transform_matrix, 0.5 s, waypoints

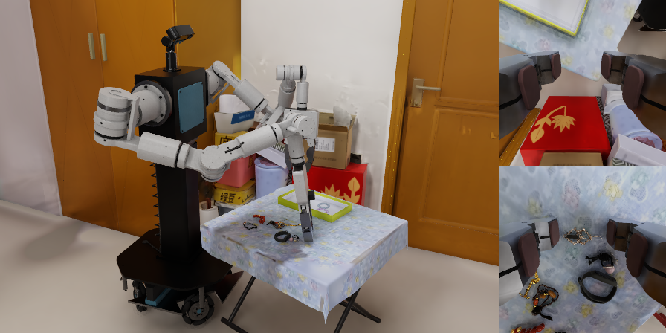R 612 -94 15, 18 2 -98, 18 -98 1, 81. L 457 340 111, 0 0 -100, -100 2 0, 71. Camera 946 -1676 873, -32 88 -34, 94 34 0
right matrix: 0.968 0.177 0.176 0.612 0.176 -0.984 0.023 -0.094 0.177 0.009 -0.984 0.015; gripper: 0.081
left matrix: -0.022 -1.000 -0.001 0.457 -1.000 0.022 -0.003 0.340 0.003 0.001 -1.000 0.111; gripper: 0.071

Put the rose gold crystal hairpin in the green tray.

right matrix: 0.968 0.180 0.176 0.613 0.177 -0.984 0.035 -0.095 0.179 -0.002 -0.984 0.013; gripper: 0.063
left matrix: -0.023 -1.000 0.002 0.460 -1.000 0.023 -0.005 0.338 0.005 -0.002 -1.000 0.112
